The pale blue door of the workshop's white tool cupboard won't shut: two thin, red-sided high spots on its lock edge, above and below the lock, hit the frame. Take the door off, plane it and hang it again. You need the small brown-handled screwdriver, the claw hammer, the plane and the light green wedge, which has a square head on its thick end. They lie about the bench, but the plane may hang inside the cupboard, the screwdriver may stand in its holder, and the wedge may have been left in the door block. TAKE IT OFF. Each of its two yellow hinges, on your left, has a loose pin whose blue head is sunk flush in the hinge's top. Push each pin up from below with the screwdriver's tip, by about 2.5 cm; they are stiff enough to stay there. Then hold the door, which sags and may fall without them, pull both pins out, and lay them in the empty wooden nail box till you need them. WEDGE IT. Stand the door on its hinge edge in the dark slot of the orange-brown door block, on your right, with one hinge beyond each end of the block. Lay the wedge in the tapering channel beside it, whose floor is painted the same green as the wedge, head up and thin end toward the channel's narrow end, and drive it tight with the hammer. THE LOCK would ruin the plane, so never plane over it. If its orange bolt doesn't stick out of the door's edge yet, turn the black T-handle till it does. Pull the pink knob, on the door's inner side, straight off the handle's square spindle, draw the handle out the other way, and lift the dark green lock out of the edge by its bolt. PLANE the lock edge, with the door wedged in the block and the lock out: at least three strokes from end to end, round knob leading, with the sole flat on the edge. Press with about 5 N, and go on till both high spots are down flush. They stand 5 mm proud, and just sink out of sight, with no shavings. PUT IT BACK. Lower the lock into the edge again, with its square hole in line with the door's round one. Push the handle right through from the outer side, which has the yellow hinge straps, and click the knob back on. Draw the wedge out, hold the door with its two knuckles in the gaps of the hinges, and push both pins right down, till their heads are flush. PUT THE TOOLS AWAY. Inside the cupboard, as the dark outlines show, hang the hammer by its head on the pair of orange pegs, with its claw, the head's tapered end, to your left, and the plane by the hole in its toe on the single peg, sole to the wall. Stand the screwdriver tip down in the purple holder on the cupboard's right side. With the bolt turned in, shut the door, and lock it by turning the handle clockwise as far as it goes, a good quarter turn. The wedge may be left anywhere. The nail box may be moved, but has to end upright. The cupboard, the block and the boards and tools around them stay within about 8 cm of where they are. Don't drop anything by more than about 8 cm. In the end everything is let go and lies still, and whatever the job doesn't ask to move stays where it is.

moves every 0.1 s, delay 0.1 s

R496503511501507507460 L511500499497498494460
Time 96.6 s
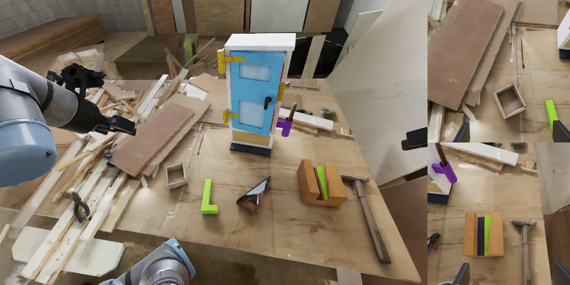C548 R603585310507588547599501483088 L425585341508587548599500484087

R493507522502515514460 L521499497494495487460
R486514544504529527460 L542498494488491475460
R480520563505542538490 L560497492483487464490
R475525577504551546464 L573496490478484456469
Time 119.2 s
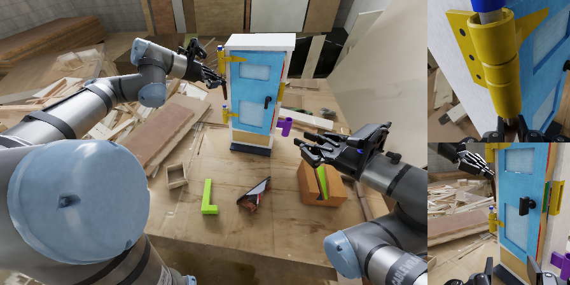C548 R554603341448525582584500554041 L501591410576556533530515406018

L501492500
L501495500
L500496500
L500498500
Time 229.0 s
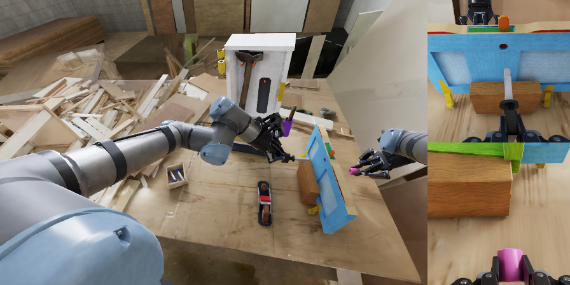C548 R630676351440579510515499599028 L550636345571569488484500401013

R500522500 L405492491498500489490
R500514499 L405492489498500489490
R499508499 L405491489498499489490
R499505499 L405491488498499489490
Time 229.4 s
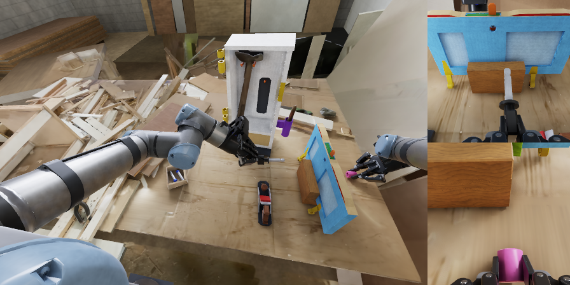C548 R630682351440579510515499599028 L527634343577563487484500401013

R499503499499500500518 L405490488498499489490
R499502500499500500518 L405490488499499488490
R499502499499500500518 L416491489499499490490
R499502499499500500518 L428492490499499491490
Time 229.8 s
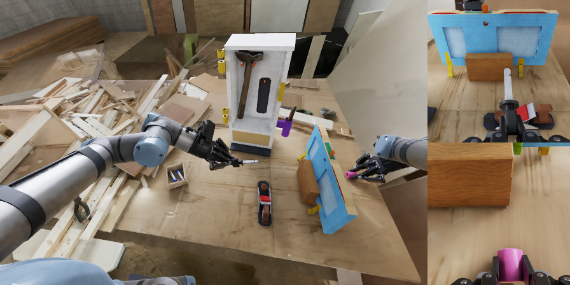C548 R630682351440579510515500599029 L504632341582556487485499401013

R499502499500500501516 L450494492499499493490
L469496495499500496490
L483497497
L491498499
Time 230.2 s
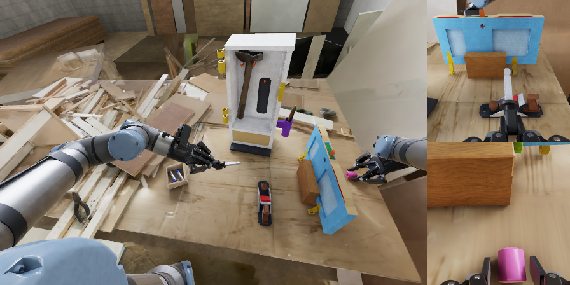C548 R630682351439579509515500599046 L491630339585550487485500401013

L496499500
L497499500
hold
hold
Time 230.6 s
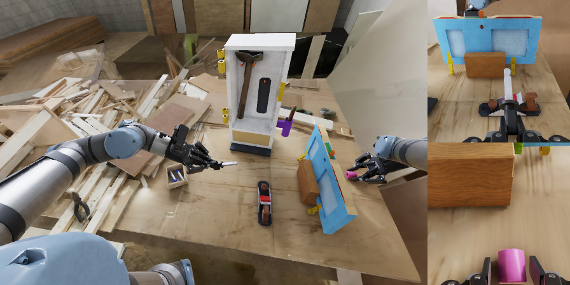C548 R630683351439579509515500599046 L489630338586550487485499401013

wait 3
R506492500
R513484499
R521466497499502499485
R527450497498505498485
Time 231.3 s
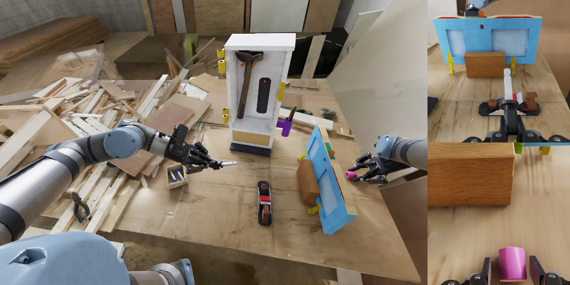C548 R631682351439579509515500599046 L489630339586550487485499401013

R524430498495513495485
R519416498492520494490
R512405499489527492495
R507399500488531491500
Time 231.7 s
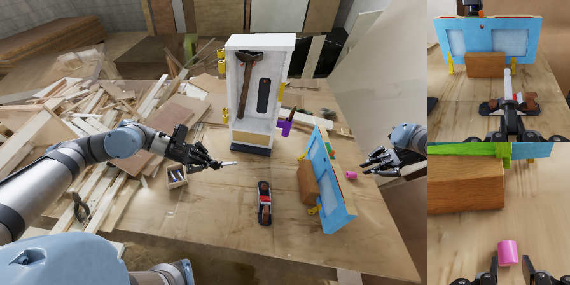C548 R637667350442581511524503597030 L489630339586550487485500401013

R504396500487533490500
R501395500487534490500
R497395500486536489500
R494395499486538489500
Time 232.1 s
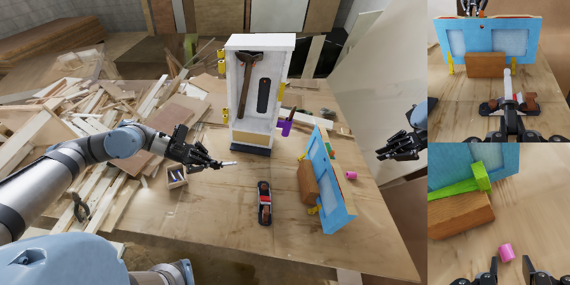C548 R638644350453587516549510587030 L489630339586550487485500401013

R477403496484543487500
R461411493483547486500
R440432489482548486500
R424452487482548486500
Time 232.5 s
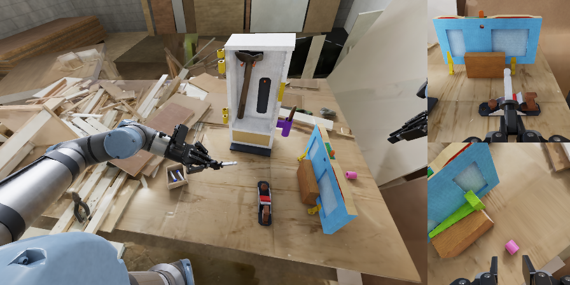C548 R634621350468593517576514563030 L489630338586550487485499401013

R412472484483546486500
R406486483484545487500
R402495482484544487500
R401499482484543487500
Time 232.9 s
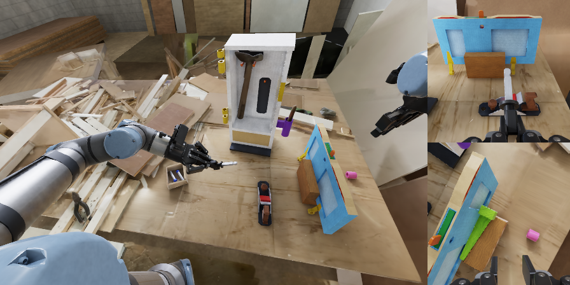C548 R614612347485598512596511527030 L489630338586550487485499401013

R412501484486537489500
R424502485488532490500
R447501489492522493500
R466500492495514495500
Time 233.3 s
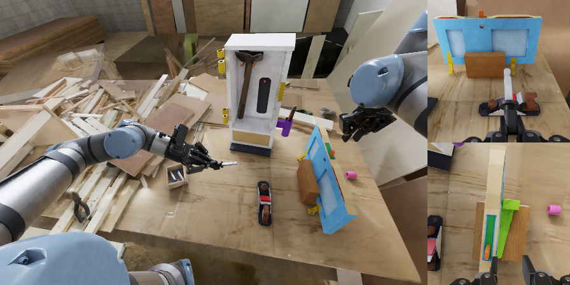C548 R593613343497600502600503494030 L489630338586550487485499401013

R482499495498507497500
R491499498499503498500
R496498499
R498499499
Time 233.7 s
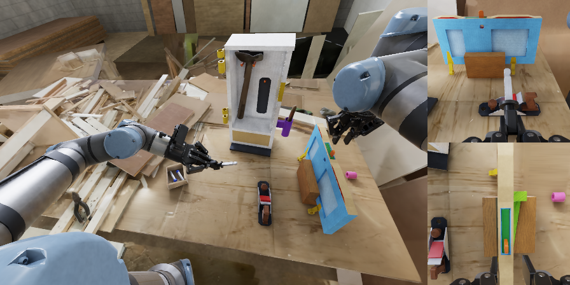C548 R587613342500600499599500486030 L489630338586550487485499401013

R499498500
hold
hold
hold
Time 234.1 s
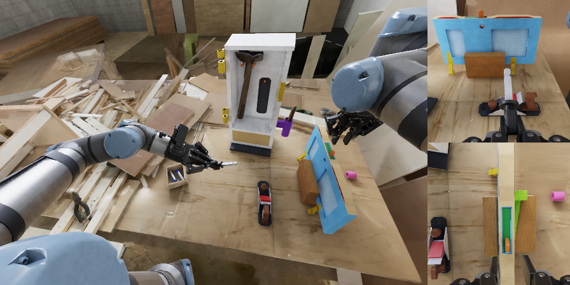C548 R586613341501600499599499485030 L489630338586550487485499401013

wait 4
R500510500
R500518499
R500530499
R501540499
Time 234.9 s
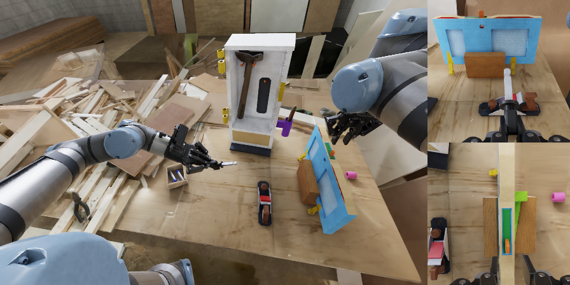C548 R586614342501600499599499486030 L489630338586550487485499401013

R501539499
R501536500
R500529500
R500523500
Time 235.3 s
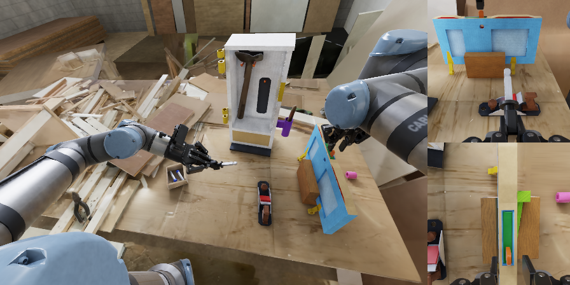C548 R587622341501600500599499486030 L489630338586550487485499401013

R500516499
R500511499
R500507499500500501470
R500504500500500501470
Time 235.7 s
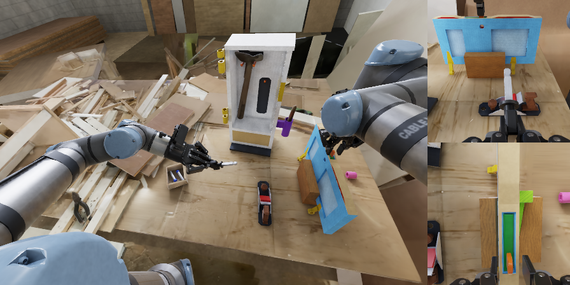C548 R587626341501600500599499486030 L489630338586550487485499401013

R499503500500500501470
R499502500
R500502500500500500482
R500501500500500500495
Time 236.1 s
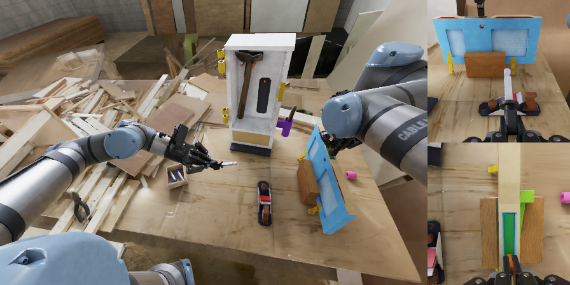C548 R586627341500600500599500486006 L489630338586550487485499401013

R500501500500500500495
R500501499500500500495
hold
R500497499
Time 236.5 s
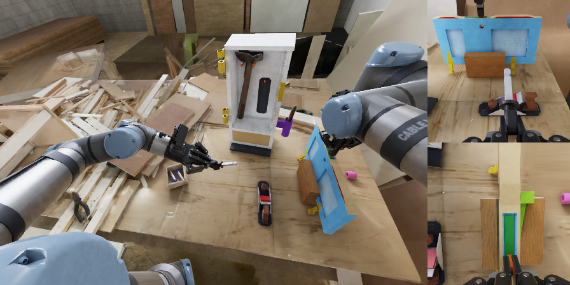C548 R586627342500600500599500486006 L489630338586550487485499401013

R500493499
R500485499
R500478499
R500471500
R500467500
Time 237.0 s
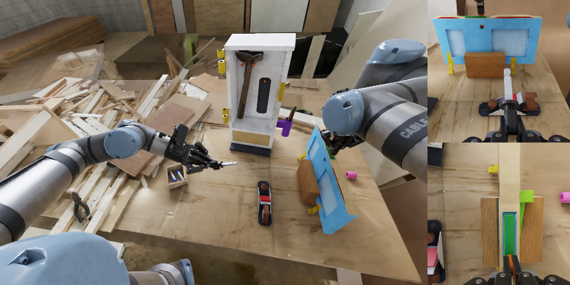C548 R586625341500600500599500486006 L489630338586550487485499401013

R500462500
R500458500
R514455509
R528453518
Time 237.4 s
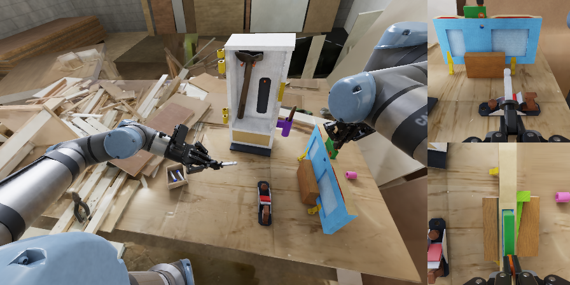C548 R586617342500600500599500486006 L489630338586550487485499401013

R548465531
R563479541
R573491547
R579499551
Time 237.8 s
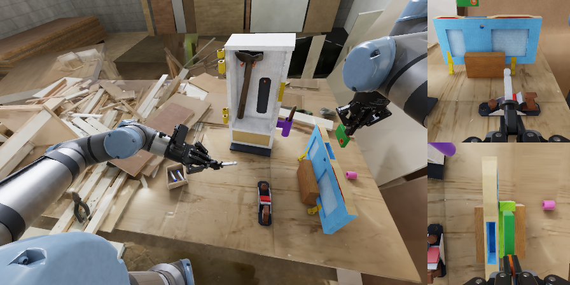C548 R596608348500600500599500486006 L489630338586550487485499401013

R580511552
R580520551
R569541544
R557558537
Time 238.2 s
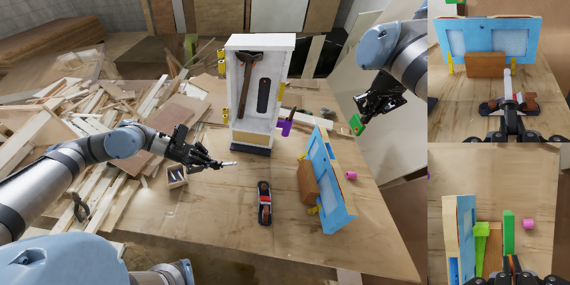C548 R614610360499600500599500486006 L489630338586550487485499401013

R540574525
R525586516
R514593508
R507597504
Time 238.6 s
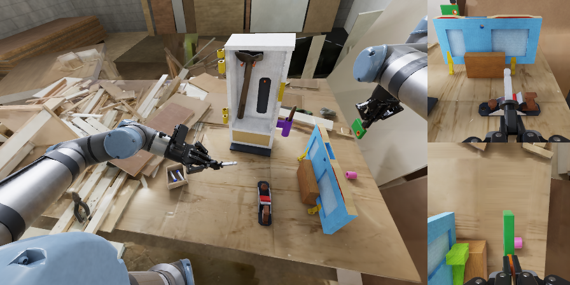C548 R625627368499600500599501486006 L489630338586550487485499401013

R503599501
R502600500
R501589499
R500578499
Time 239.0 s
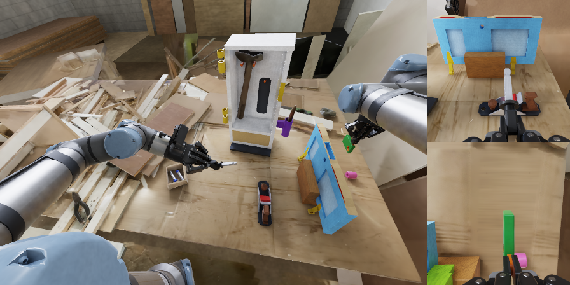C548 R627650369499600500599501486006 L489630338586550487485499401013

R500563499
R500550499
R500538500
R500529500
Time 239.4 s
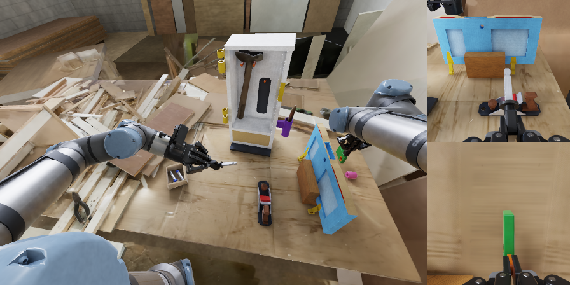C548 R627667368499600500599501486006 L489630338586550487485499401013

R500518500
R500511500
R500505500
R500502500
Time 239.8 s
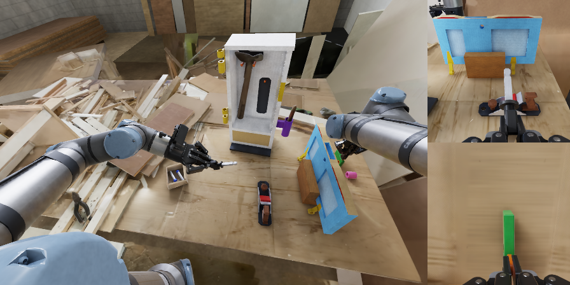C548 R627672368499600500599501486006 L489630338586550487485499401013

hold
hold
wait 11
R500502499499500500525
R500502499499500500525
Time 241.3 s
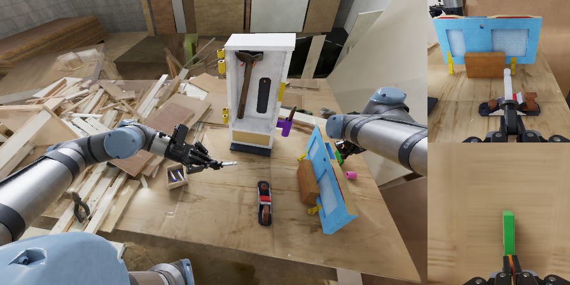C548 R627672369500600501599501486006 L489630338586550487485499401013

R500502499499500500525
R500502499499500500525
R500485500500500500515
R500470501
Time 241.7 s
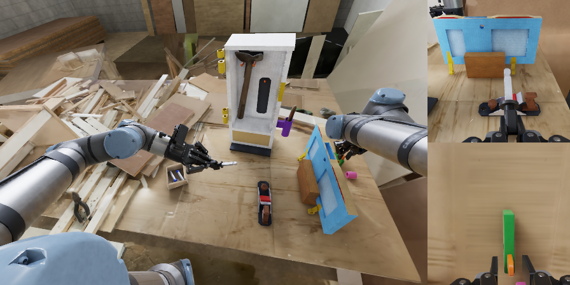C548 R627673368499600500599501486031 L489630338586550487485499401013

R500441501
R500415502
R500396501
R499385500
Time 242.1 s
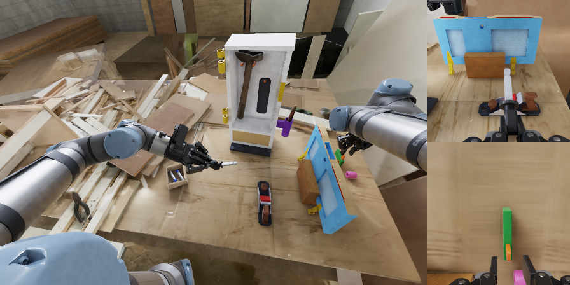C548 R627662368499600499599501486031 L489630338586550487485499401013

R492380496
R485379492
R466388483499500500532
R449398475499500500532
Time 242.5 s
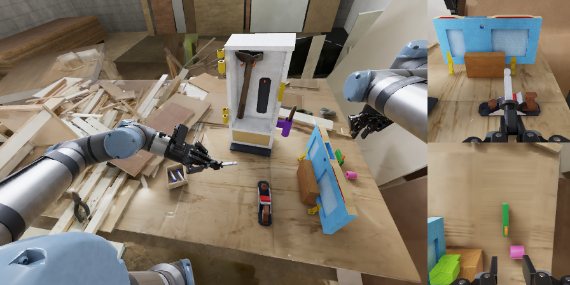C548 R625635368499600499599501486031 L489630338586550487485499401013

R429420466498500500532
R414439459498500500532
R403460454498500500521
R396476450498500500506
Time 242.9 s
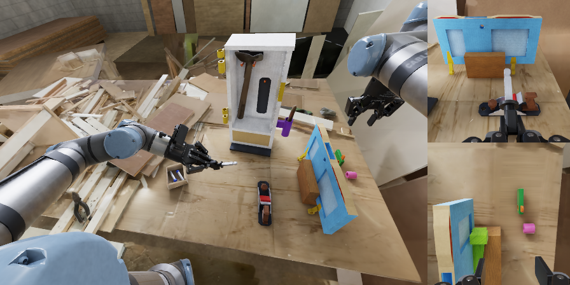C548 R610615361499600498599500486060 L489630338586550487485499401013

R393487448
R391493447498500500500
R391497446497500500500
R391499446
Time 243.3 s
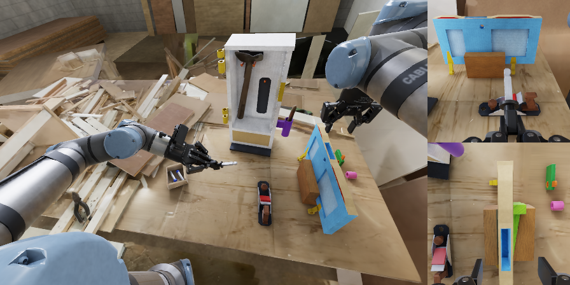C548 R585611349499600496599500486063 L489630338586550487485499401013

R391503446497500500500
R391508446
R395522449498500501500
R399536451498500501500
